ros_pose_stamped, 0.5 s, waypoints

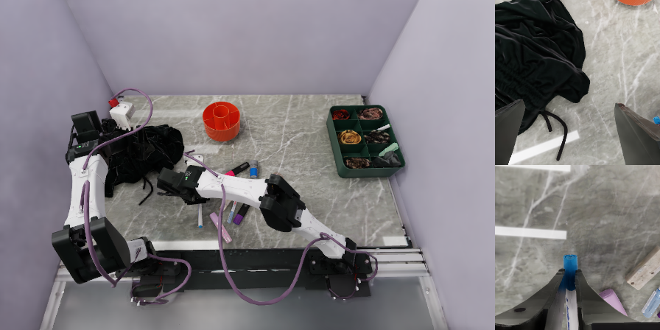R 222 160 55, 51 3 -86, 10 -99 3, 12. L 332 335 217, 73 -33 -60, -32 -94 12, 86. Camera -175 11 956, 50 -2 -86, -1 -100 2
right_pose: {position: {x: 0.2215, y: 0.1596, z: 0.0555}, orientation: {x: -0.964, y: -0.053, z: -0.262, w: 0.000}}
right_gripper: {position: 0.0119}
left_pose: {position: {x: 0.3315, y: 0.3346, z: 0.2169}, orientation: {x: 0.886, y: -0.120, z: 0.430, w: 0.128}}
left_gripper: {position: 0.0862}

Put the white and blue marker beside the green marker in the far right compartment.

right_pose: {position: {x: 0.2225, y: 0.1611, z: 0.0738}, orientation: {x: -0.962, y: -0.049, z: -0.269, w: 0.009}}
right_gripper: {position: 0.0000}
left_pose: {position: {x: 0.3317, y: 0.3345, z: 0.2170}, orientation: {x: 0.885, y: -0.121, z: 0.430, w: 0.128}}
